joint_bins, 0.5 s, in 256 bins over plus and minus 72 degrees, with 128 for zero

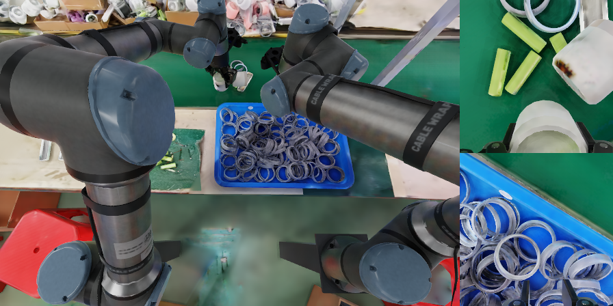R joints -55 -102 -111 -61 93 4, 480 -162 113, -7 1 -100, 51 -86 -4, 33. L joints -104 -128 -83 -59 87 20, 641 38 49, 0 -5 -100, -56 -83 5, 56. Camera 69 3 747, 36 0 -93, 1 -100 0

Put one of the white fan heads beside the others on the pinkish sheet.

109 108 162 75 161 147 221 132 155 89 168 91 79 46
